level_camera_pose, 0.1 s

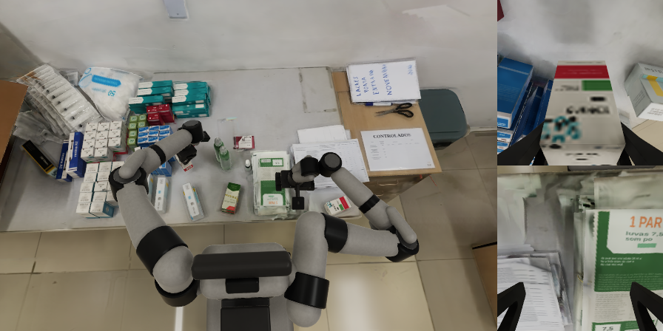R 155 1015 358, -1 100 1, -100 -1 -1, 89. L -274 1030 489, -21 96 -16, 57 -1 -82, 49. Camera 1161, -1 91 40, 100 1 0
R539754340499600501400499499089 L432758372479596484557499418049

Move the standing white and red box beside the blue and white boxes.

L428764373479597485558500418046
